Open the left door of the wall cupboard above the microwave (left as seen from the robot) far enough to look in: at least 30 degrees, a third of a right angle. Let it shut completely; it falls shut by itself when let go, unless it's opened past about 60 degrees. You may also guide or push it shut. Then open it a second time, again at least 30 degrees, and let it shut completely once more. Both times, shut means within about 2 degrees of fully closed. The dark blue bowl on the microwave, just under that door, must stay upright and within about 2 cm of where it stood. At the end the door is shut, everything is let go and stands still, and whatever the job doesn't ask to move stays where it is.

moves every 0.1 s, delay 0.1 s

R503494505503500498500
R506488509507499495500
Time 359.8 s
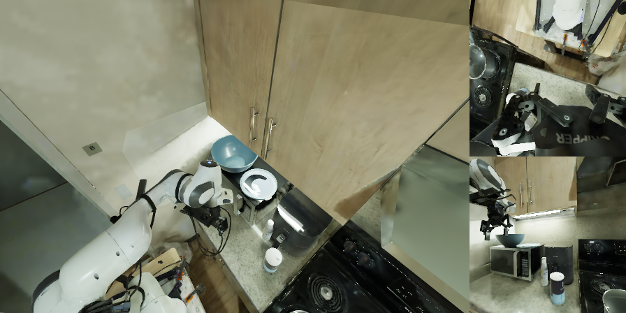C546 R475710336499595468421519558088e406638261

R511476518514499491500
R514464524519499487500
R515454527523499485500
R514450527525499484500
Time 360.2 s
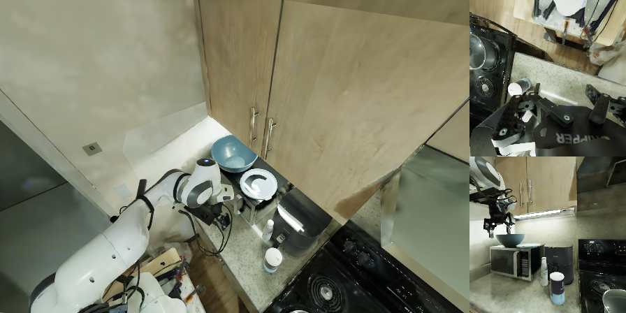C546 R480705343510598482422519559088e403639259

R513450527526499485500
R512452527526498485500
R512455527525498486500
R511458527525498486500
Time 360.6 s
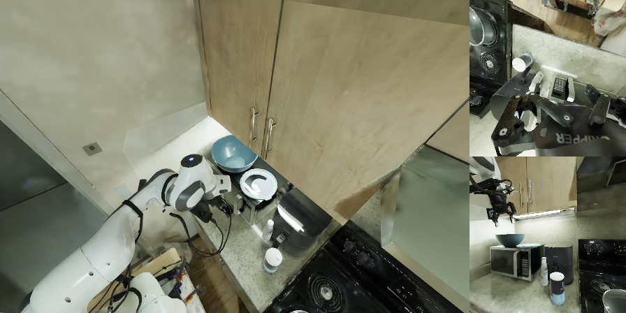C546 R487688354529595509424517562088e397642253

R510460527525498486500
R510460526525498486500
R510460525525498486500
R510459525526499486500
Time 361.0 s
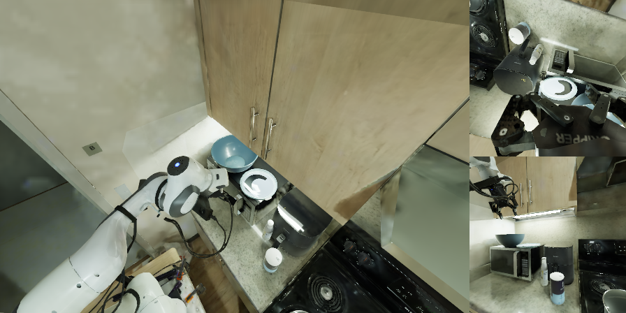C546 R492677363541586529424515563088e395643249

R509459525526499487500
R509459524526499487500
R509459524525499487500
R510459524525498487500
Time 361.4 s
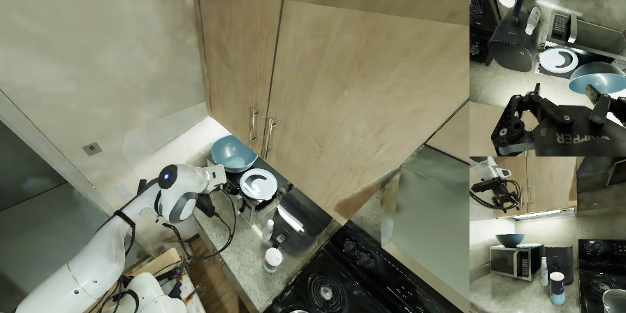C546 R498664372553569550425512565088e393644248

R510459524525498487500
R511459524525498487500
R513459526525498488500
R515460528525498488500
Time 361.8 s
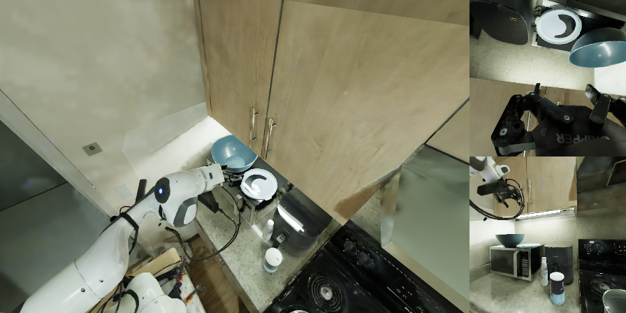C546 R501651380561545566424508565088e394644249

R518460530525499488500
R520459531524499488500
R518466527520499490500
R516471524517500492500
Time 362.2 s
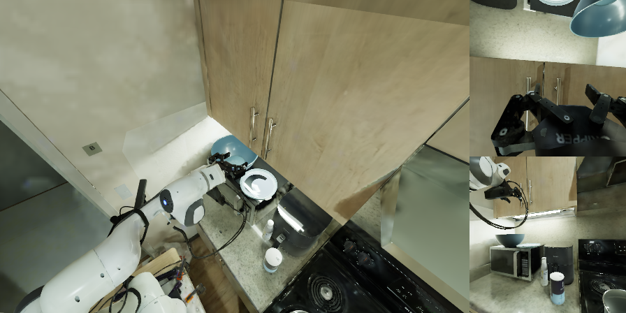C546 R506640389564517575423503564088e399641255

R511478517511500496500
R507482511507500498500
R503486506505500500500
R501487503504500501500
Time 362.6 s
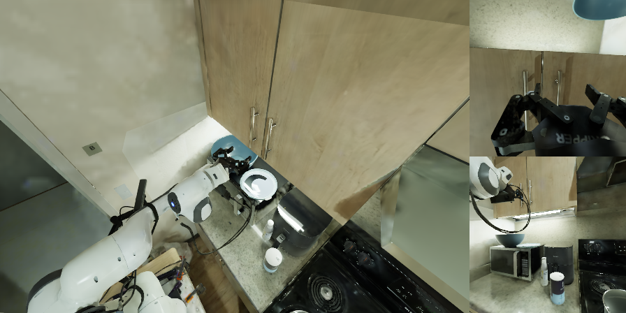C546 R508637392564510576423503564088e402639260

R500489502503501501500
R501490502503501501500
R501492502
R501496501
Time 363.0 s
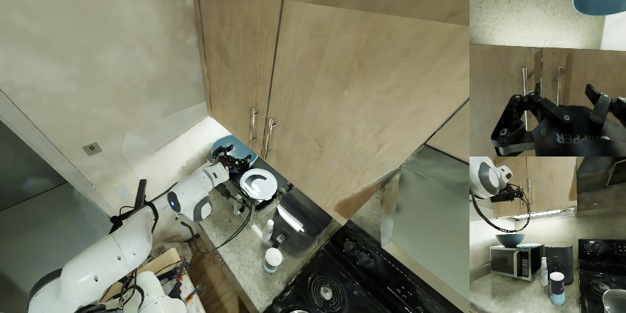C546 R508635392564509576423501564088e402639261

hold
hold
hold
hold
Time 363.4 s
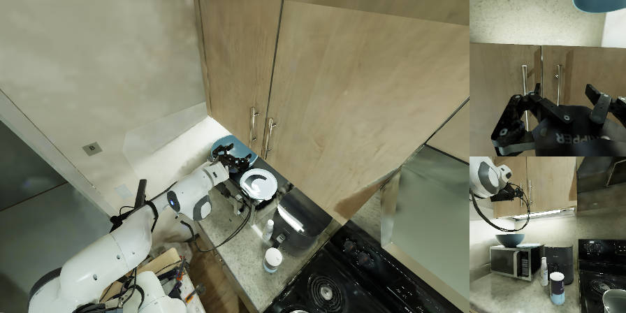C546 R509635392565509576424500565088e401639261

hold
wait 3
R509487513500499500478
R518475526500499500478
R525467535500499500460
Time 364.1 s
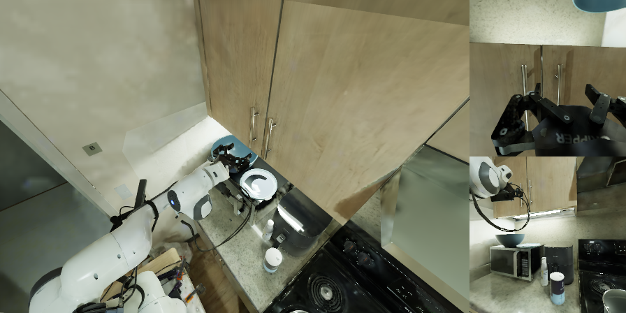C546 R509632393564508576424500565070e403638263

R530465539499499500473
R527473533499499500473
R521480526499500499489
R513489516
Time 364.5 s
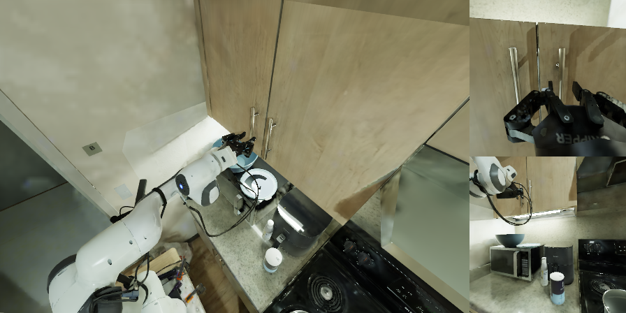C546 R517624403564508577423498564039e410637270

R506495508
R501498503
hold
R498500499497500499500
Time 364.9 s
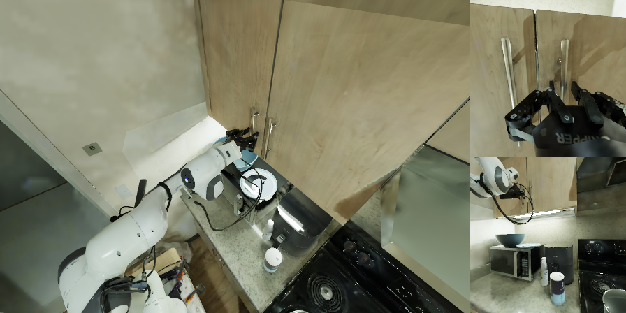C546 R519622405564507577423498564039e413636273

R498501499497500499500
R498500498
R498500498
R498500498
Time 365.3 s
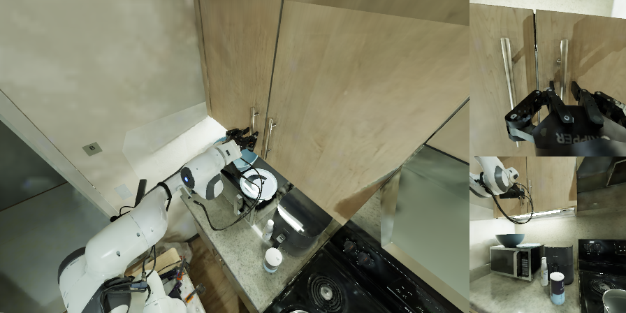C546 R518622406564508576423499564039e413636273

R499500497
R499500497
R500500496
R500500497
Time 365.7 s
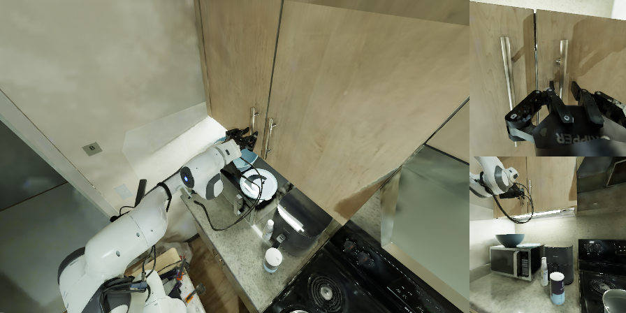C546 R519622405564509576423500564039e412636273

R499501498
R498501499
R498502500
R498502500
R499502500
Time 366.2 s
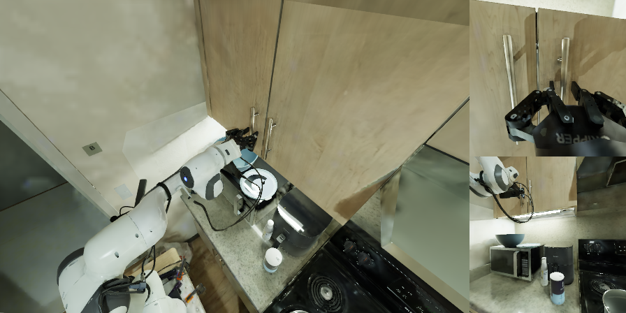C546 R518622405564509576423500564039e412636272

R499502499
R500502499
R500502499
hold
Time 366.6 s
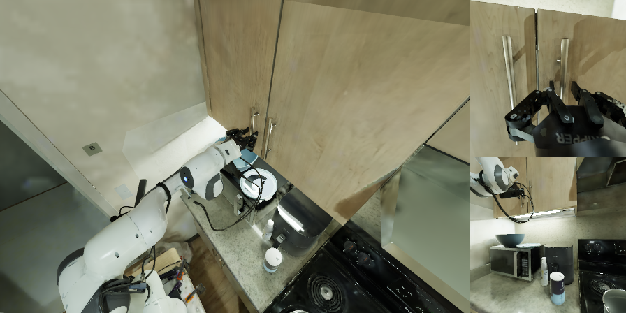C546 R518622405564509576423500564039e412636272

hold
hold
hold
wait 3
R501500501500500500485
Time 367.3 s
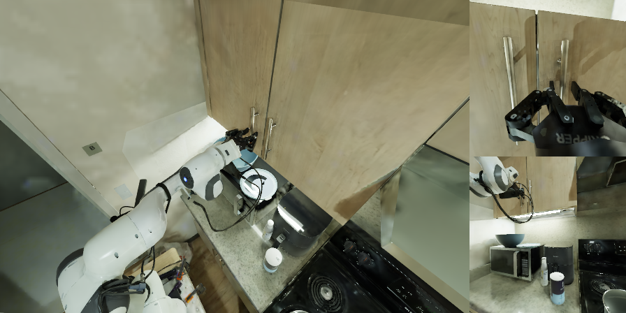C546 R518622405564509576423501564039e412636272

R501500501500500500485
R501500501500500500472
R500500501500500500486
R500500500500500500476
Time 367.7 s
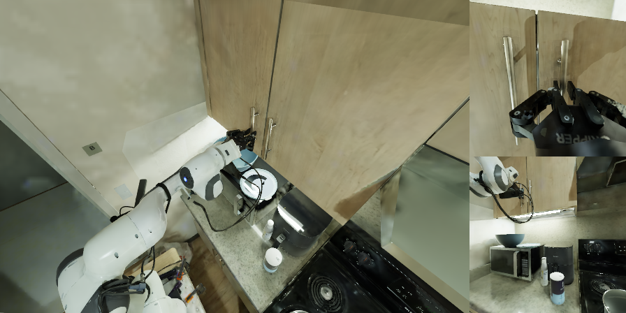C546 R518622405564509576423501564012e412636272

R500500500500500500488
R487500493500503500488
R474500485500506500488
R468500482500507501490
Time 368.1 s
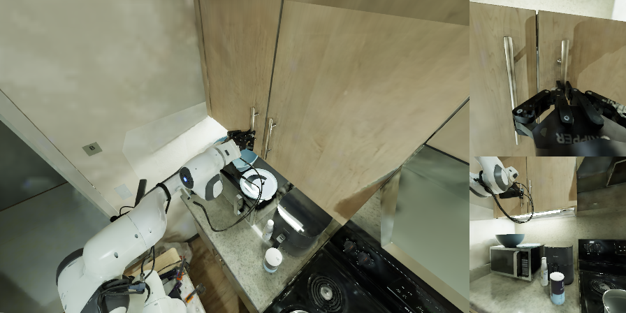C546 R518622404565509576424501565012e409637272

R457500477501509501490
R450500476501509501490
R445500475501510501490
R453499480502508501490
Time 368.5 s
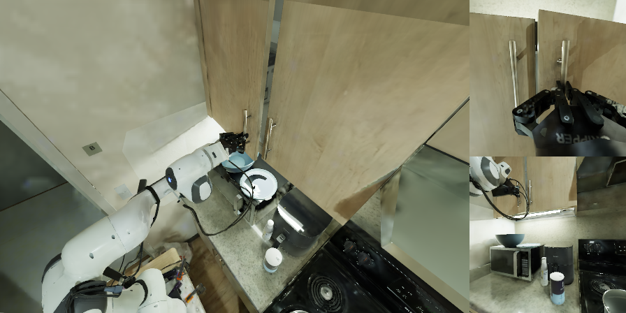C546 R508622399570509570429502570012e395641272

R452499482502509501490
R451499485502509501490
R449499485502510501490
R457499489502508501490
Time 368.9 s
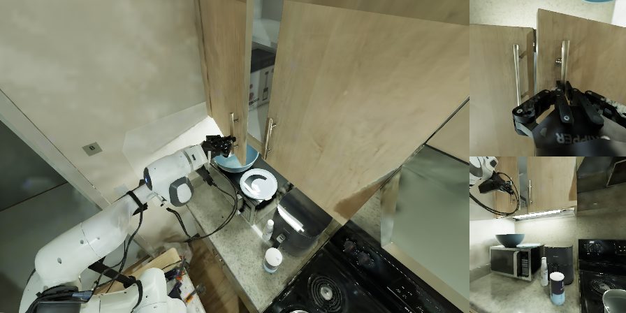C546 R494622393576510564435502576012e378649270

R455499491503509500490
R453499492503509500490
R451499493503509500490
R458499495503508500490
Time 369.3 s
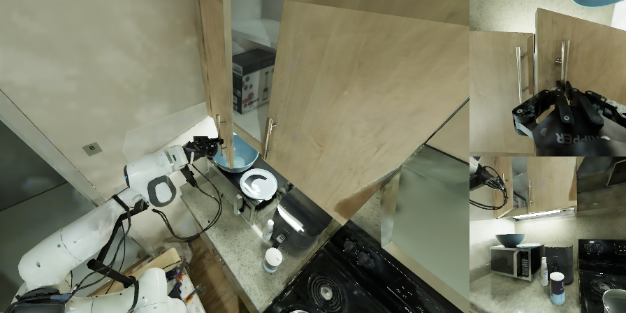C546 R483622391580511559441502580012e368657270

R460499497503507500490
R466499499503507500490
R471499500503506500490
R477499501503506500490
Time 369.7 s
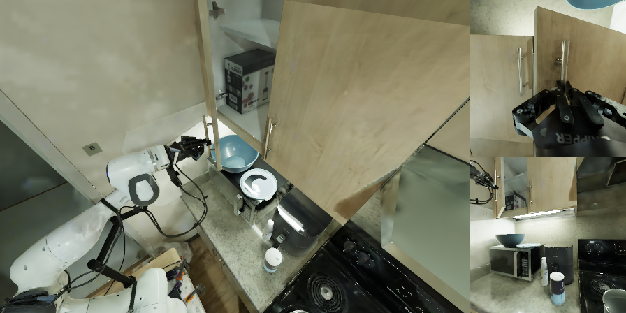C546 R472622390583509555445502583012e360665270

R481499501502505500490
R485499501502505501490
R487499501502505501490
R488499501502504501490
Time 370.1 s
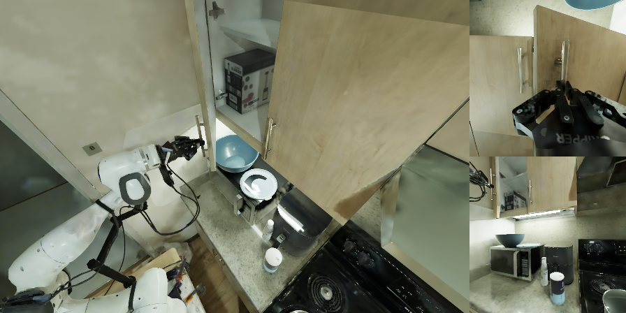C546 R467622390585509552447503585012e357669270

R489499501502504501490
R489499501502504501490
R491499501502504501490
R493499501502504501490
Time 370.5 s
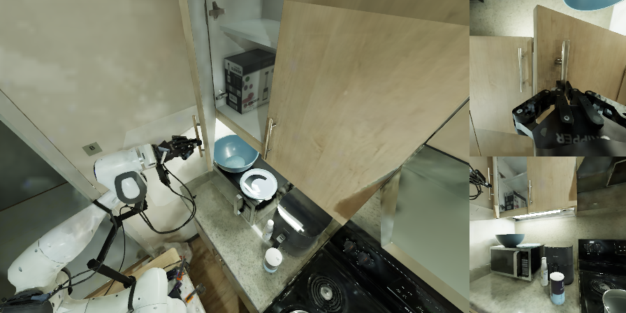C546 R465622390586509551449503586012e355671270

R496499501503503501490
R497499501503503501490
R498499500503503501490
R498499500503503501490
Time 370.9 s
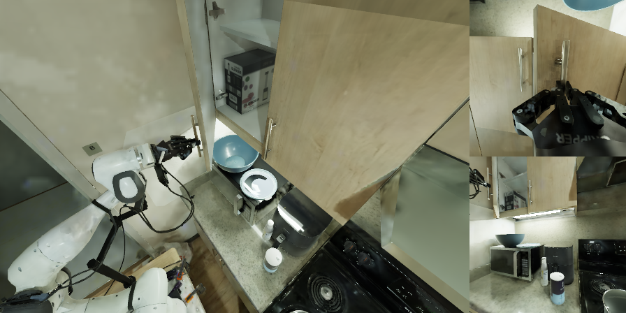C546 R464622390586509550449502586012e354672271

R499499500502503501490
hold
hold
R502499500
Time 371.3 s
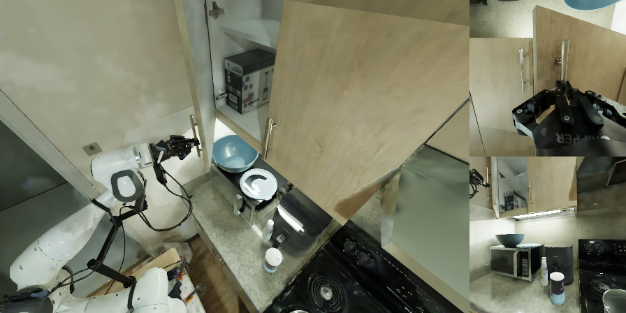C546 R463622390587508548452501587012e354674272

R502499500
R502499500
hold
hold
R501499501500499501527
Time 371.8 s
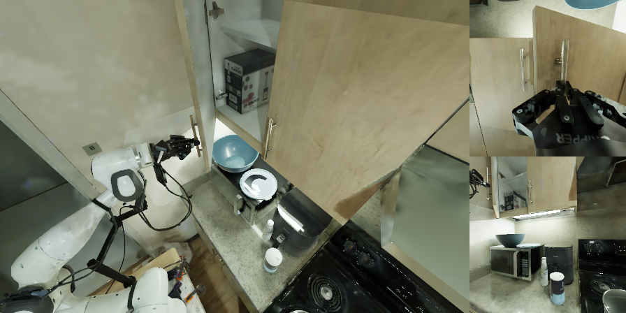C546 R463622390587508548452501588012e353674273

R501499501500499501527
R501499501500499501527
R501499501500499500517
R500499503
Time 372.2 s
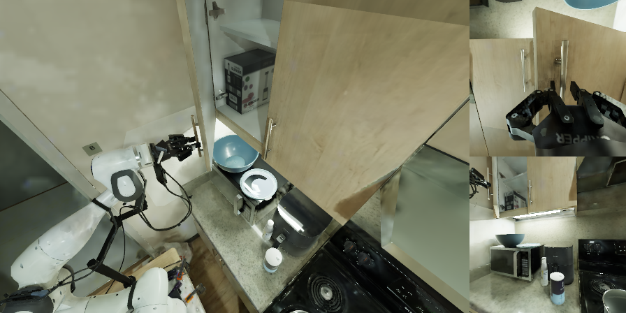C546 R464622390588509547452500588039e353674273

R499500503
R499500503
R499500503
R499500503
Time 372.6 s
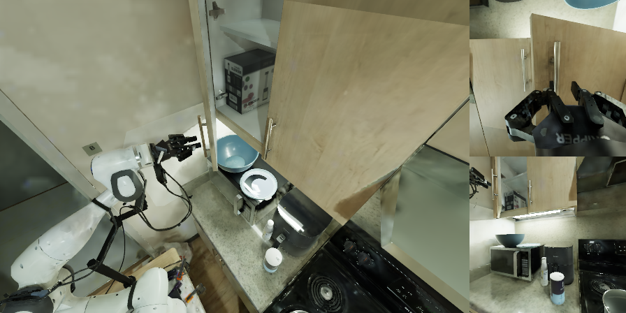C546 R464622390588509547452500588039e353674273

R499500503
R499500503
R499501503
R514501502499496500500
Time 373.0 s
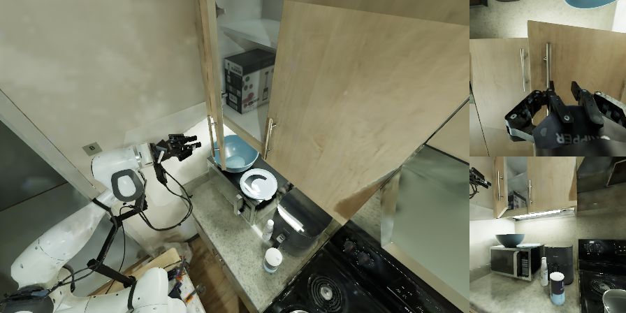C546 R464622390587508548452500588039e354673273

R528501501499494500500
R537502500499493500500
R546504499498492501500
R549506500498491501500
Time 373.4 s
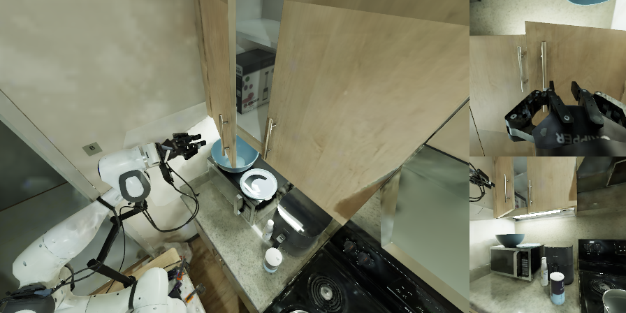C546 R474621391584507553447499585039e360666273

R549506502498490501500
R537507502498491500500
R536507505498491500500
R535506508498491500500
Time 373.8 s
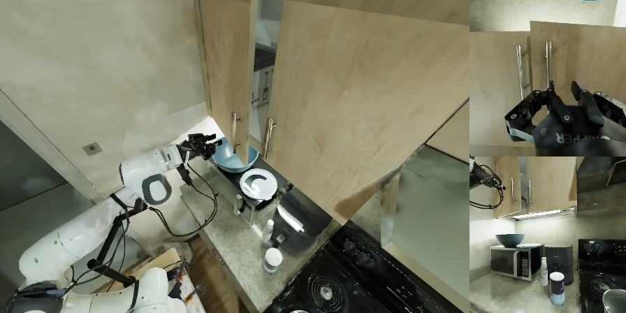C546 R486621392580508559441499580039e369656273

R539505510498491499500
R532504508498493499500
R534502513498492499500
R534499517498491499500
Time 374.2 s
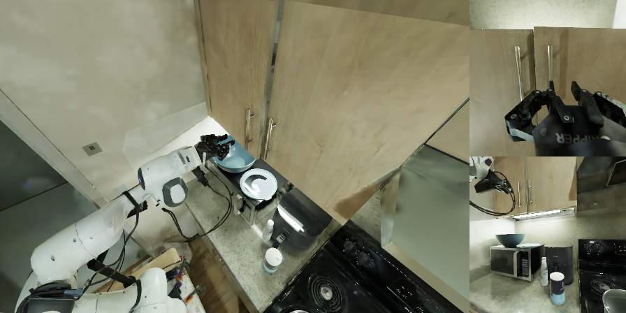C546 R499623394575508565435498576039e382647272

R536497520498490499500
R531496518498491499500
R529496520498492499500
R523496520499493498500
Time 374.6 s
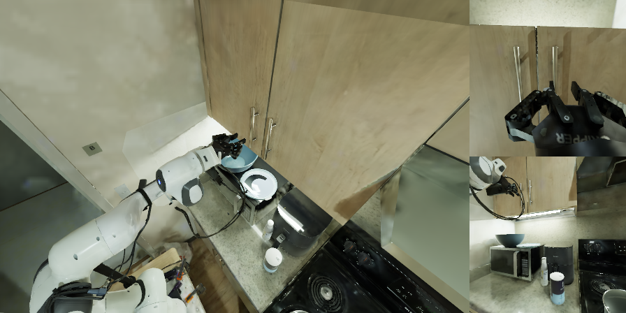C546 R510624398570509570429498571039e395641272

R518494518499494498500
R514493515499494498500
R511493513499495498500
R508492510499496498500
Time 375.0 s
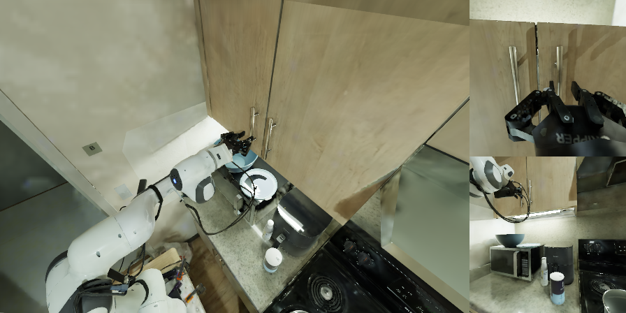C546 R515624402567510573427498568039e404638273

R506493509499497497500
R505493508499497497500
R505493507499497497500
R506493507499497497500
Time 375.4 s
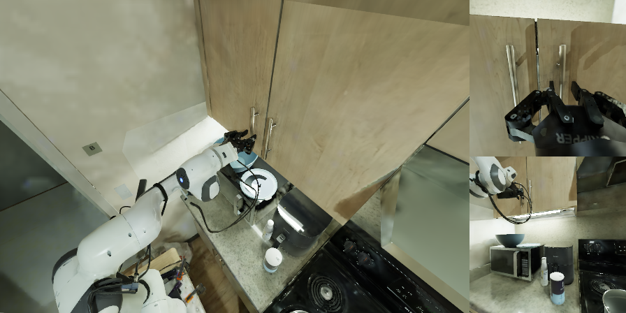C546 R517624404566510575425498566039e409637273

R504493506499497497500
R502492505499498497500
R499492504499498498500
R497492503
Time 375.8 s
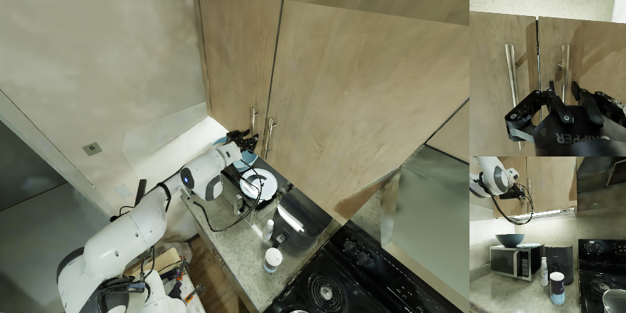C546 R519624405565510576424498565039e412637273

R497492502
R497493501
R498494500
R499497500
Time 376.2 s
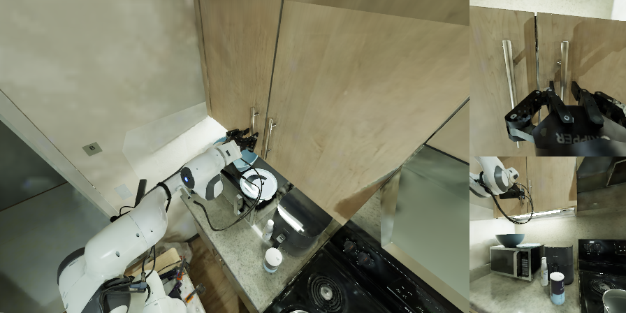C546 R518622405564509576423499564039e412636273

hold
hold
hold
hold
